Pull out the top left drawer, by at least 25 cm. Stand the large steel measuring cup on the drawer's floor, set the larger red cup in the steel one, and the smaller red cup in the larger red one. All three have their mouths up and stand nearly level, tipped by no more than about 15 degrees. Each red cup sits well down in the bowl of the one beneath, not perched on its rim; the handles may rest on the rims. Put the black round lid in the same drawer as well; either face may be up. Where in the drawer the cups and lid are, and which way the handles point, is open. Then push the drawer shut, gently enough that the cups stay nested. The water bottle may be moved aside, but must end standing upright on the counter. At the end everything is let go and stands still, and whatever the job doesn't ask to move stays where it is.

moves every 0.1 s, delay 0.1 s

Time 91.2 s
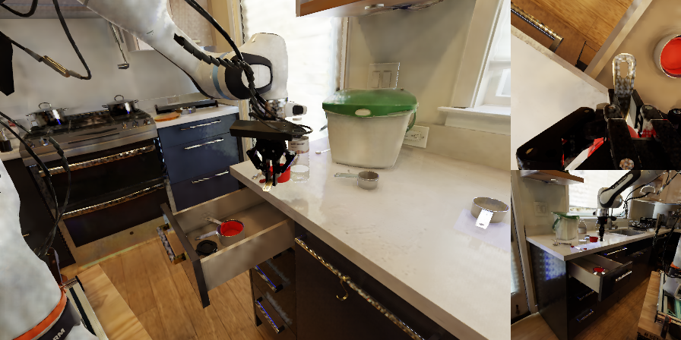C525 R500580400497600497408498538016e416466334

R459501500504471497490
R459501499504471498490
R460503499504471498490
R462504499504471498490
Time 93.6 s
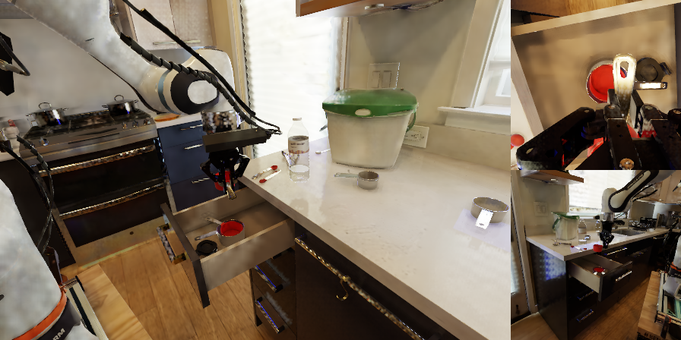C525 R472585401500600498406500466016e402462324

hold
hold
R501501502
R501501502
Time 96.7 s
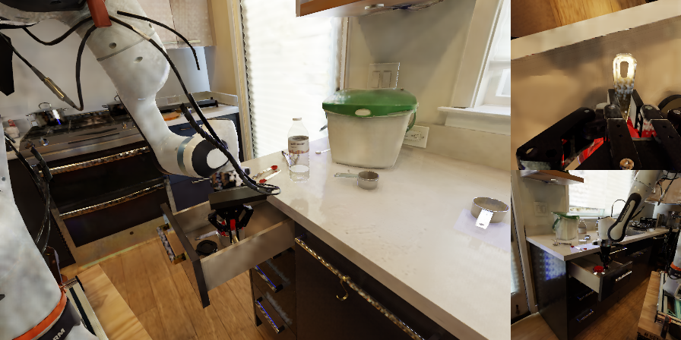C525 R472624397502599488404498472016e422471346

R504505501499501498535
R504503501499501498535
R504501501499501498535
R504501501499501499525
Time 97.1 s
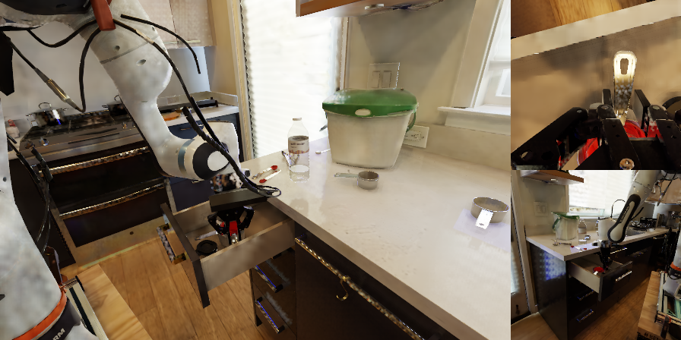C525 R472625397502599488404499472031e422472347

R504501500499501499515
R503501500499501499505
R502501499
hold
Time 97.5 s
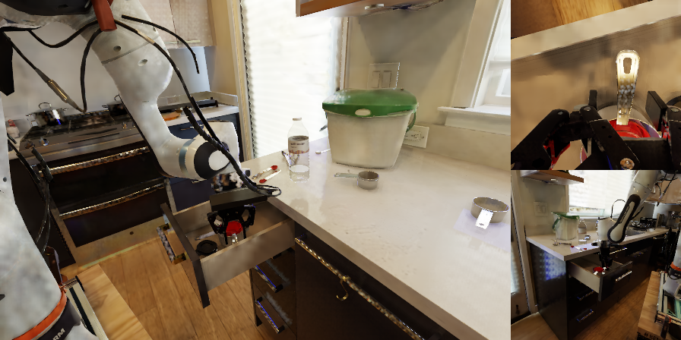C525 R472625397503599487404500472051e423472347

hold
hold
hold
hold
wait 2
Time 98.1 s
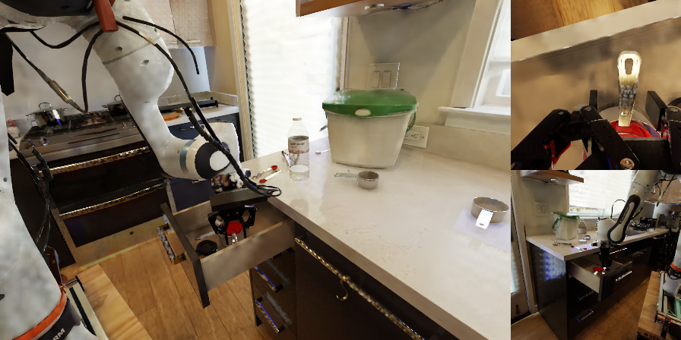C525 R473625397503599487404500473050e423472347

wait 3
R499488500
R499476500
R494458499500508499491
R488443499501515498491
R475440497502522496460
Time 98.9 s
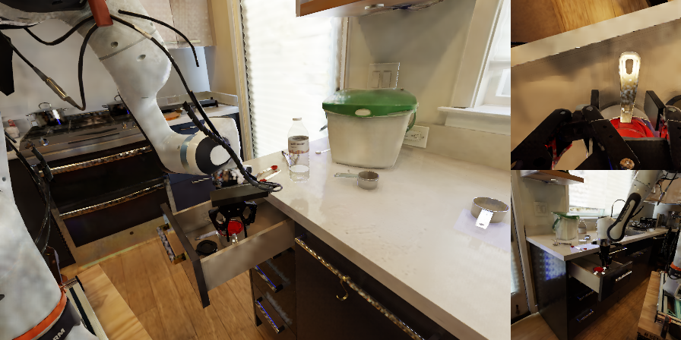C525 R474621397504599486403500476045e421470344

R463442496502525496460
R451453492502526496463
R444462490502526496473
R452474490502520497483
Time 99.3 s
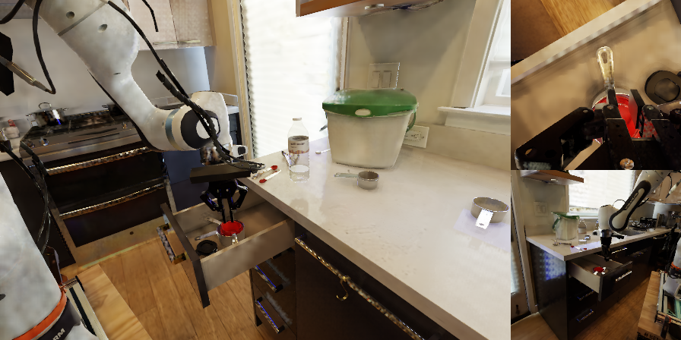C525 R468606397505599485400505499013e410465335

R451479490503520497493
R450482490503521497500
R456486491503518498500
R452487491503519498500
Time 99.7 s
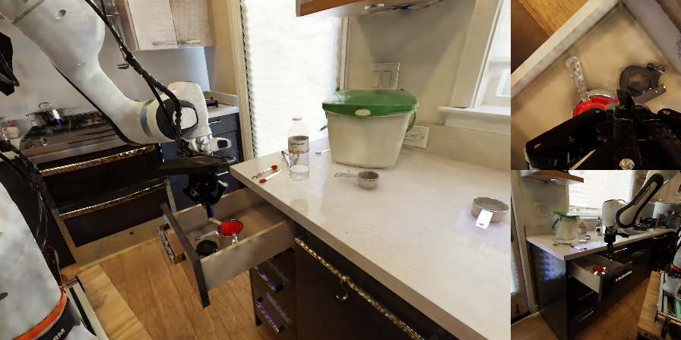C525 R456600396507599485402509519000e401462327

R449487490503521498500
R456489491502518498500
R453490491502519497500
R450492490503521497500
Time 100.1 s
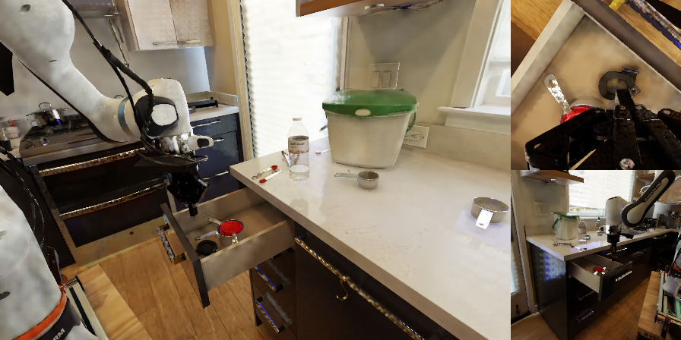C525 R445597395507599485408512537000e395462321

R456494491503518498500
R453496490503518497500
R451497490503520496500
R457498491503517497500
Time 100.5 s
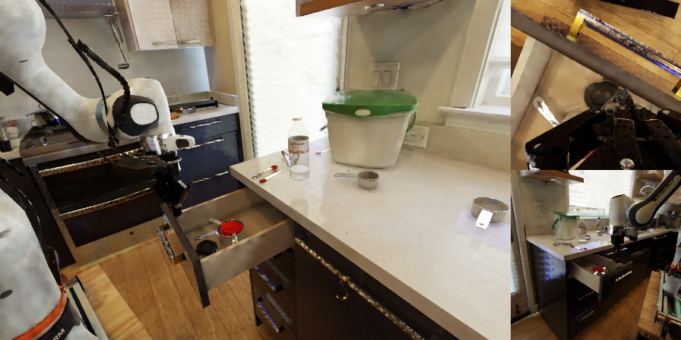C525 R434596394507598484417515553000e389462316

R455501490503519497500
R453504489503521497500
R460505490503518497500
R461513490503519497500
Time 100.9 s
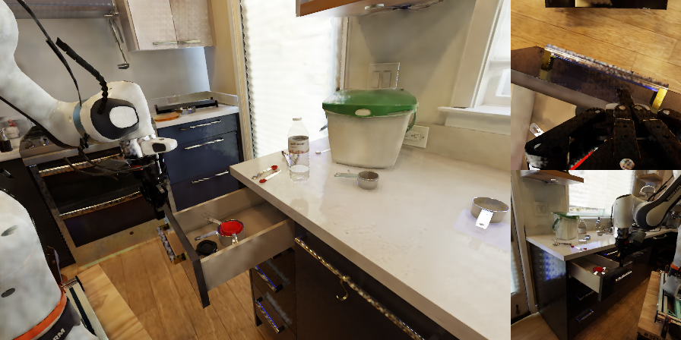C525 R422597392508598484429517568000e384463312

R462520491503521496500
R469519494503517497500
R478529497503512498500
R486538500504508500500
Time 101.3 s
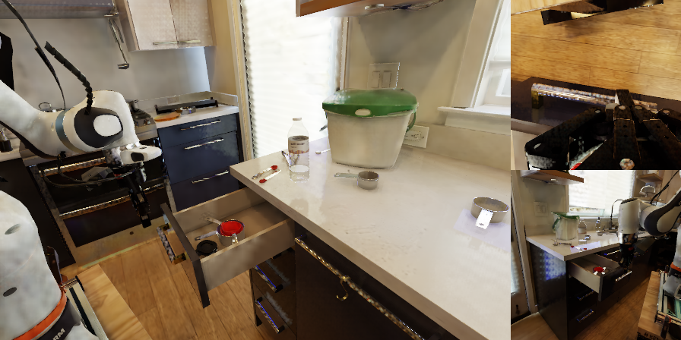C525 R414602390510598483442520579000e382463312

R490543501503506501500
R499543503502504502500
R505540507501503502500
R510529510
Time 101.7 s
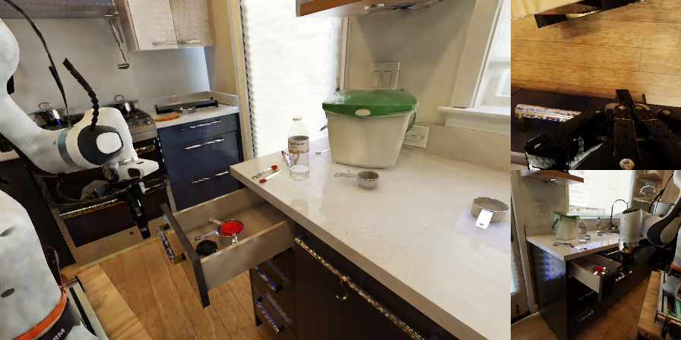C525 R412611389511598485447519583000e385462320

R510519513
R510510516
R511504518
R516502520503500500500
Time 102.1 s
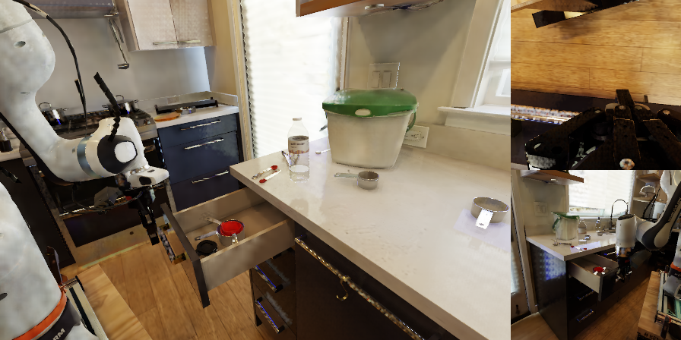C525 R416617391510598484448519583000e392463329

R522502522505500499500
R532501528507500498500
R540501533509500497500
R537501531509500498500
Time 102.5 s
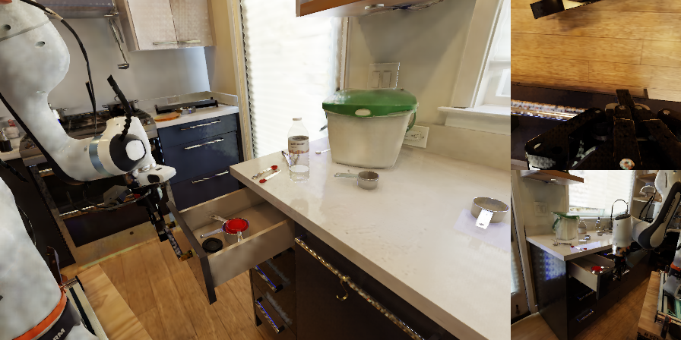C525 R422617395512598486447518583000e396463332

R539501533509501498500
R541501533509501498500
R538501532509501497500
R541501534510500497500
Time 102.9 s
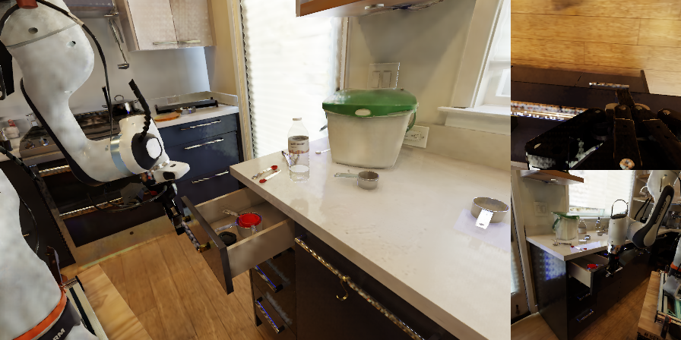C525 R433617402516598493447515584000e402464336

R543501535510500497500
R540501533509500498500
R541500534510500498500
R543500535510500497500
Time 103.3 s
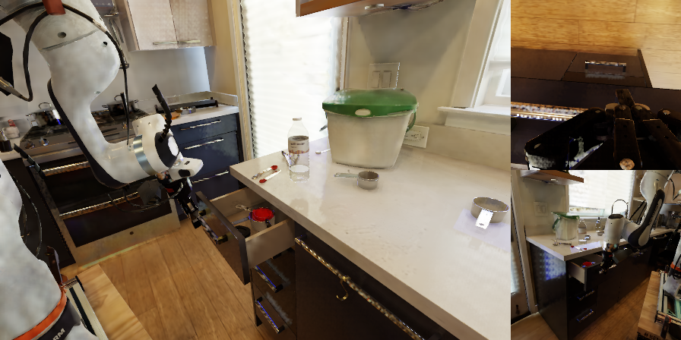C525 R444617409520598500447511584000e410466339

R540500533509500497500
R542500534509500497500
R544500536510500497500
R541500534510500497500
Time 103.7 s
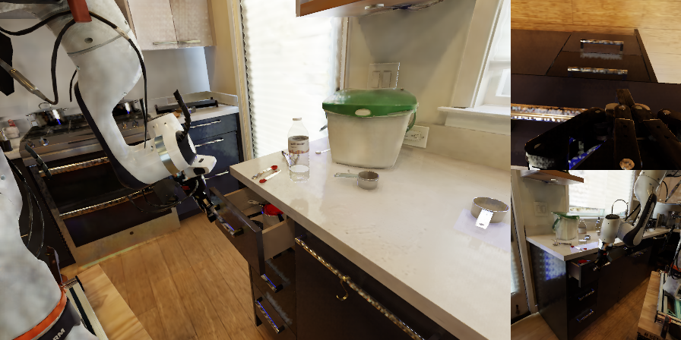C525 R455617416524597506447508584000e417468342

R543500535509500497500
R542500535509500497500
R538500532507500498500
R534500529506500498500
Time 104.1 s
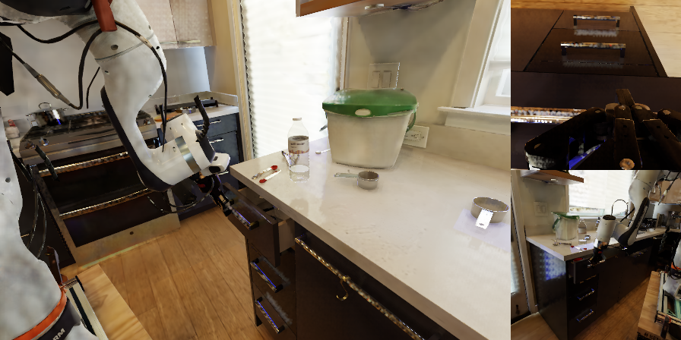C525 R466617423527595513447503585000e423471345

R529500526504500499500
R524500523504499500500
R519500520503499500500
R516500518
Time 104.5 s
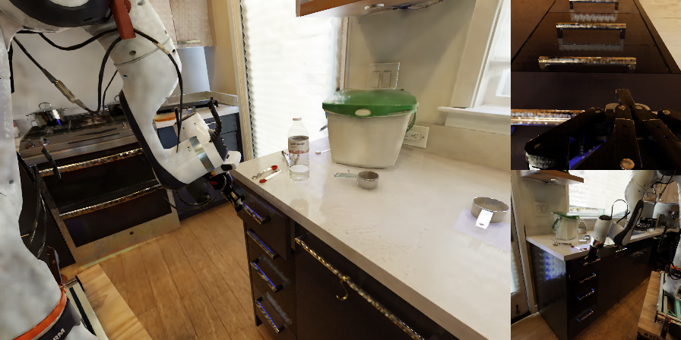C525 R474617428529594516448502586000e428474348

R513500516
R512500515
R512500514
R512499513
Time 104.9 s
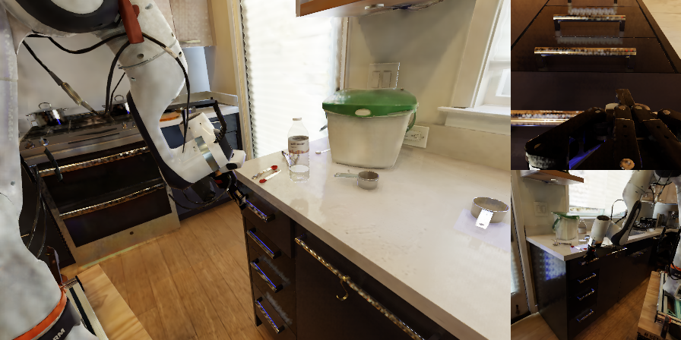C525 R477618431529594517448501586000e430476349

R512499513
R510499511
R507499510
R505499508
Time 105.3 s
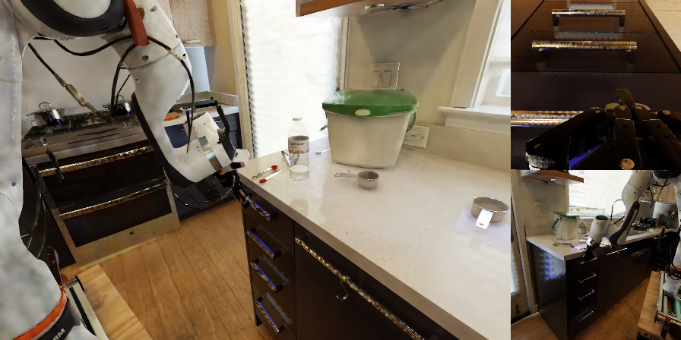C525 R480618432529594517448500585000e431477350

R503499507
R502499506
R502499506
R502499506
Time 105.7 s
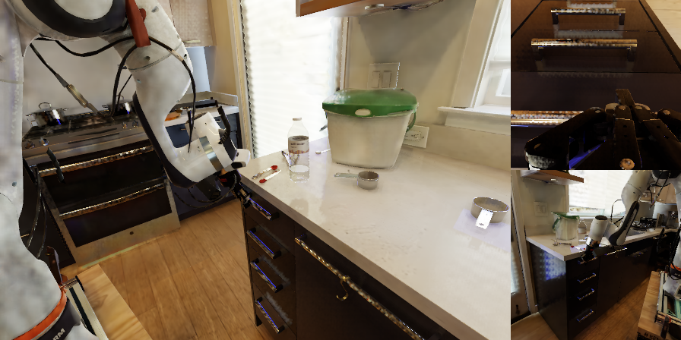C525 R480618433529594517448500585000e431477350

R501499506
R501499505
R501498505
R501498505
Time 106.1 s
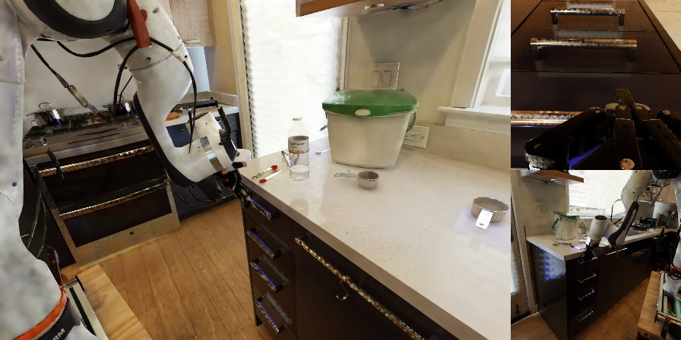C525 R480618433528594517447500585000e431477350

R501498505
R501498505
R501498504
R502498504
R502497504
R502497504
R492494498
R483491492
R471473485501500499540
